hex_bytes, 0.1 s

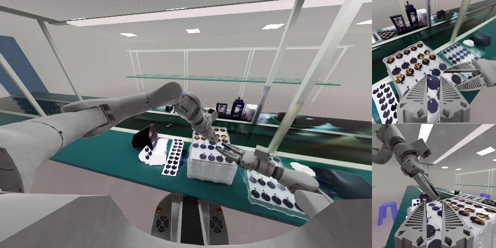R 208 424 458, -77 0 64, 64 0 77, 50. L 163 406 497, 47 80 38, 63 0 -78, 39. Base. Camera 658, 0 51 86, 100 0 0

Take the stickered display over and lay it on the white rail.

80580180080080080093E800800800800800800CA8800800800
